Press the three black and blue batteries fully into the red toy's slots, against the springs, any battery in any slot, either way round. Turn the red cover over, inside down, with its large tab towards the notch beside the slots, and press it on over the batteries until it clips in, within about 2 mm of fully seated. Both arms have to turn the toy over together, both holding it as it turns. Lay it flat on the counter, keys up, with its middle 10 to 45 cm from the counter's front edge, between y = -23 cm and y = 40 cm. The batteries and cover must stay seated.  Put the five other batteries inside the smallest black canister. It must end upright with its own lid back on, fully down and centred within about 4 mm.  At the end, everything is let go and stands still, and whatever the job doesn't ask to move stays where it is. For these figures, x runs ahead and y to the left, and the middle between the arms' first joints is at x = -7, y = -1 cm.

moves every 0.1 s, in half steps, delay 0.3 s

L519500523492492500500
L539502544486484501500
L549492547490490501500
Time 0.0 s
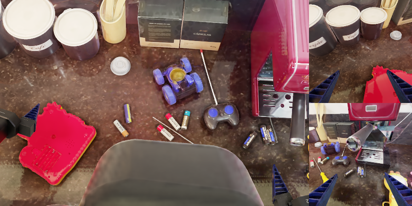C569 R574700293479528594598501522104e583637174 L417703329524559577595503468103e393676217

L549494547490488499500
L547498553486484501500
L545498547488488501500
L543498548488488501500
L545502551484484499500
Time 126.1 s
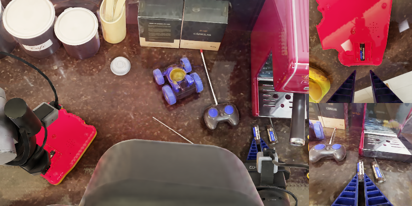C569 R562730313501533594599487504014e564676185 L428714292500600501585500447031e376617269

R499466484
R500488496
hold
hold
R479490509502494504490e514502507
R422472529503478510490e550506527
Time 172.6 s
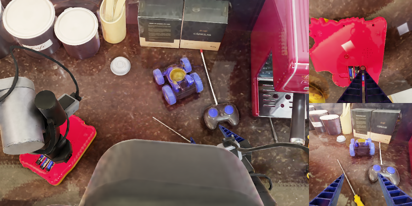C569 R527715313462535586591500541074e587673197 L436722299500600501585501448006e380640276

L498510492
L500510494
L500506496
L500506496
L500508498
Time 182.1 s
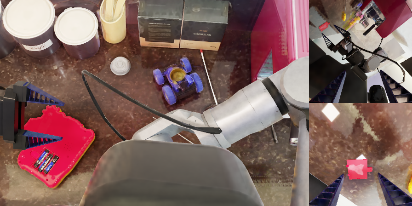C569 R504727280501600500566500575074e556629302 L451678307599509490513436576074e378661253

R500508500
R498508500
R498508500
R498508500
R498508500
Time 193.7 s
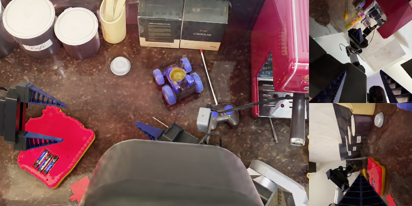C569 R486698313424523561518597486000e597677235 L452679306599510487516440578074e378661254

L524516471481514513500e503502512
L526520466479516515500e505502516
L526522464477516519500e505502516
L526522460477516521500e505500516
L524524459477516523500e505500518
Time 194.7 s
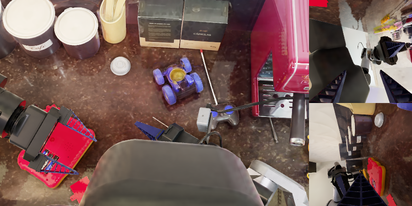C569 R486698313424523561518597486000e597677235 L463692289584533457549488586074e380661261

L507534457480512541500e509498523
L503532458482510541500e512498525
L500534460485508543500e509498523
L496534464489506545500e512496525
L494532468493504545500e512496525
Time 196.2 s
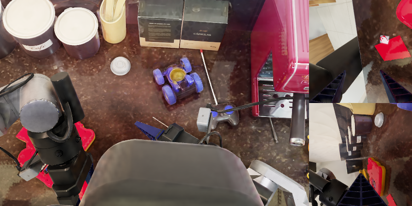C569 R486698313424523561518597486000e597677235 L459717269515582444508555583074e388658279

L485514509518486529500e511490521
L487510513520486525500e511490519
L489508513519484523500e509490517
L491506515519484519500e511490517
L493504514521484517500e509488515
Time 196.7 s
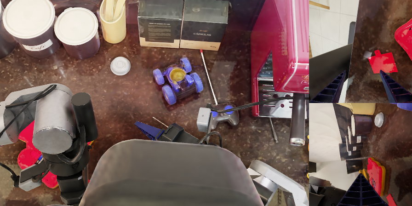C569 R486698313424523561518597486000e597677235 L455721271498591459480540589074e391656284

L493504514521484515500e509488515
L493502514519486511500e509490513
L495500514517486509500e507492512
L495498514517486509500e509492512
L497498512514488507500e509492512
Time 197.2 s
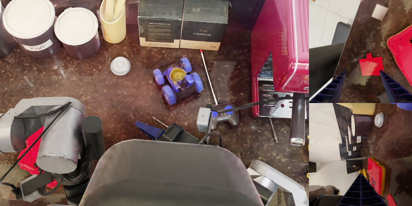C569 R486698313424523561518597486000e597677235 L454723275491596475461520590074e394654287

L499498510512490505500e507492510
L499498510512492505500e507492510
L498498508510492503500e504494508
L498498506508494502500e502496504
L498498506506496502500e500496502
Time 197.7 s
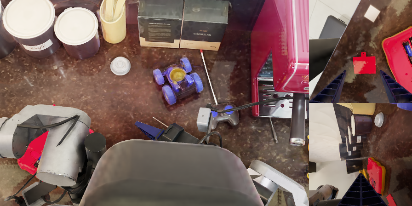C569 R486698313424523561518597486000e597677235 L453723278487598486449506586074e395652289

L498498504e500496502
Le500498502
hold
hold
hold
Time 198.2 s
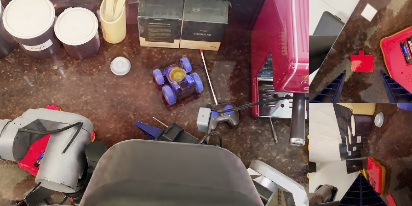C569 R486698313424523561518597486000e597677235 L453722279487599489446502584074e396651290

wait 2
L500504500500500500494
L500508498500500500494
L500512496
L500512496500498498500e498478508
L500510498e499472510
L496508502
L500510500502500500500
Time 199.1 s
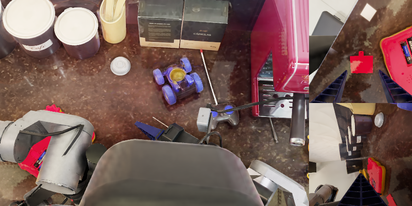C569 R486698313424523561518597486000e597677235 L454724279488599489446502584069e396651290

L500510498
L502510494
L502510496e502492504
L500512496502500498500e500492504
L498510502
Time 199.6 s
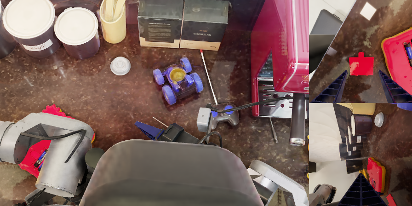C569 R486698313424523561518597486000e597677235 L453726279487599491446501584069e396649291

L500508498
L500508498
L500508498
L500508500
L500510500
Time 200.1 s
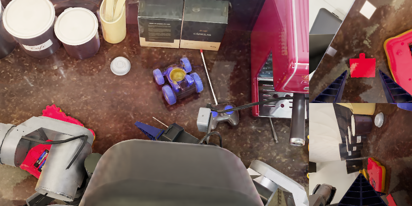C569 R486698313424523561518597486000e597677235 L454728279488599492447500584069e396649291

L498510500
L500508498
L500508500
L500510498
L500500500
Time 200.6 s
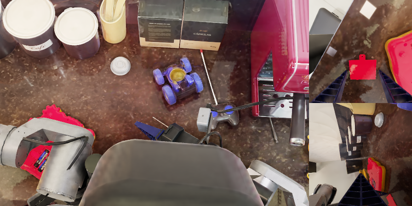C569 R486698313424523561518597486000e597677235 L454730279488599492447500585069e396650291

hold
hold
hold
hold
hold
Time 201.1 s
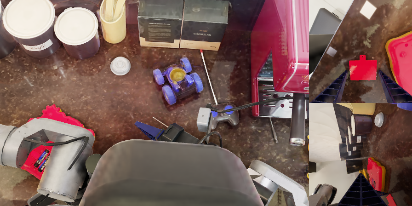C569 R486698313424523561518597486000e597677235 L454730279488599492446501584068e396650291

L500500502500500500494
L500500500500500500494
L500500500500500500488
L500500500500500500488
L500500500500500500488
L500500500500500500488
L500500500500500500494
L500500500500500500494
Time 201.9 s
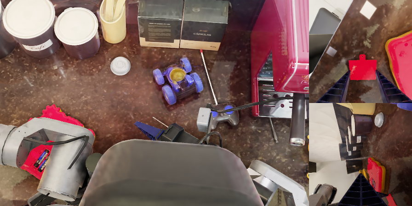C569 R486698313424523561518597486000e597677235 L454730279488599492446500584055e396650291

L500500500500500500494
L500500500500500500504
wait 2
L496470502498500502500
L492442504494500502500
L489436517496508502500
L485444519496514502500
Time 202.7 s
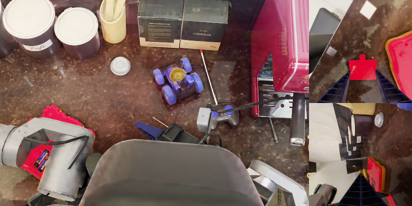C569 R486698313424523561518597486000e597677235 L453728278487599490446502584055e395648291

L483466519498522500500
L481486521502528498500e484460493
L477496517500532498500e479464489
L473498518500534498500
L475500518500534498500
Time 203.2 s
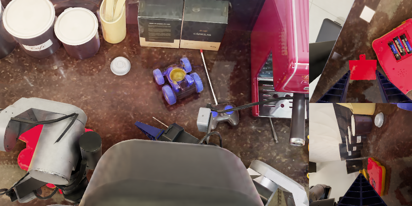C569 R486698313424523561518597486000e597677235 L449718282485598489460504592055e393639292

L475500518502536498500
L475500516502536498500
L473500514500536498500
L473500516500536498500
L475500518502534498500
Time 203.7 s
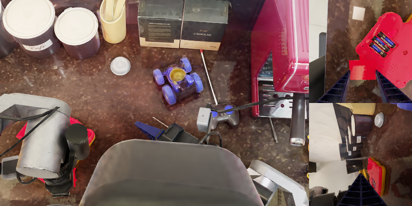C569 R486698313424523561518597486000e597677235 L443717287485599495493504600055e388632288

L475502518502534498500
L475502516502536498500
L484500507502520500500
L486500505502516500500
L484500507502524500500
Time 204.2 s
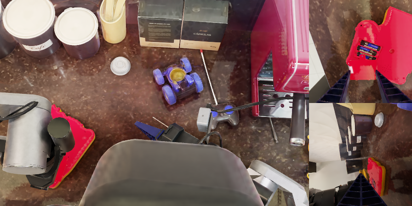C569 R486698313424523561518597486000e597677235 L437717292486599501528503596055e383628282

L483500509500522500500
L490500503500512500500
L490500505500508500500
L492502502500512500500
L490502505502512500500
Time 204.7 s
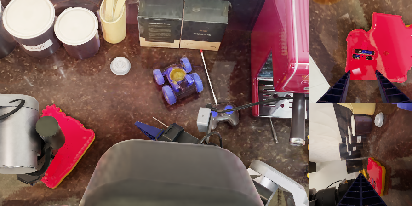C569 R486698313424523561518597486000e597677235 L434717294487599505542501591055e380625278

L490500505502512500500
L490500503500512500500
L492500502500512500500
L494500502
hold
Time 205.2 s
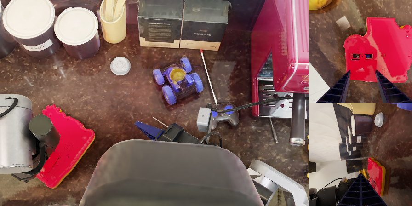C569 R486698313424523561518597486000e597677235 L432717295488599507552500585055e379624276

hold
hold
L498506498
L496510498
L498508498
L498508500
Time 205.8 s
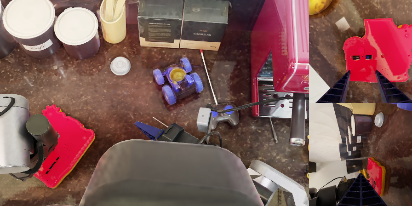C569 R486698313424523561518597486000e597677235 L431717296488599508555500584055e379623276

L498510500
L498508498
L500506498
L502508500
L502508500
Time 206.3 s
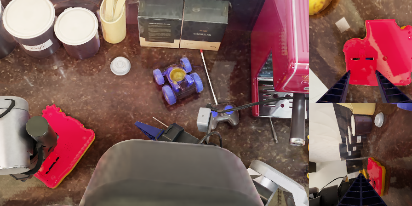C569 R486698313424523561518597486000e597677235 L430720295488599508555500584055e378624275

L500508498
L500508498
L502508498
L502506500
L500506500
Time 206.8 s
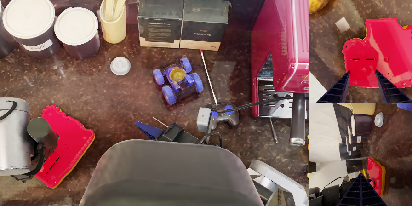C569 R486698313424523561518597486000e597677235 L430721295488599508555500584055e379625276

L500508500
L500508500
L500508500
L500508498
L500500500
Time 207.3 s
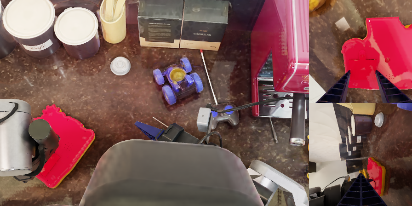C569 R486698313424523561518597486000e597677235 L430723295488599508555500584055e379626276

hold
L500498500
L500496500
hold
hold
hold
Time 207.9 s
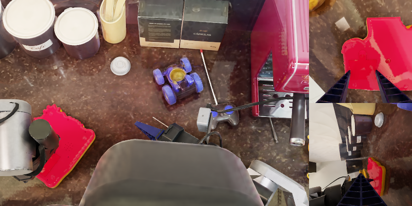C569 R486698313424523561518597486000e597677235 L430723295488599507555500584055e379626276

L500498502502500500515
L500498502502500500515
L502500500500500500510
hold
hold
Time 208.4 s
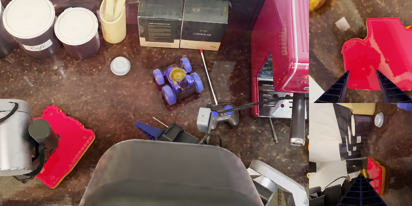C569 R486698313424523561518597486000e597677235 L430723296488599508555500584068e378626276

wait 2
L496488500491502487500
L494476502482502473500
L489484511491496483494
L494498508500496496494
L502502498500500500488
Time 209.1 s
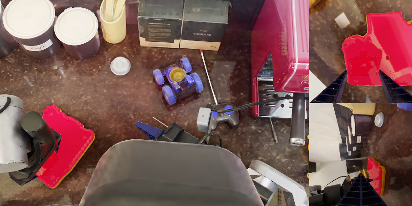C569 R486698313424523561518597486000e597677235 L430720295498600500557501582069e377623273

L500500498500500500488
L500500496500500500488
L500500496500500500488
L502502498500500500488
L500500498500500500488
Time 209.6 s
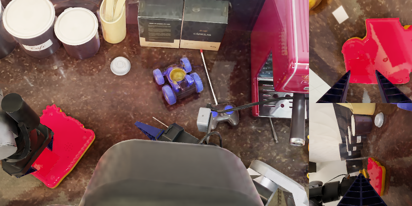C569 R486698313424523561518597486000e597677235 L429720296500600501555499584051e376620269

L500500498498500500488
L500500498498500500488
L500500502500500500492
hold
hold
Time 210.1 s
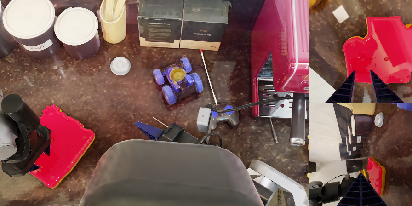C569 R486698313424523561518597486000e597677235 L430720295500600500555500584029e376620269

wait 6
L500504500
L500506500
L500508500
L498508498
L498508496
L498508496
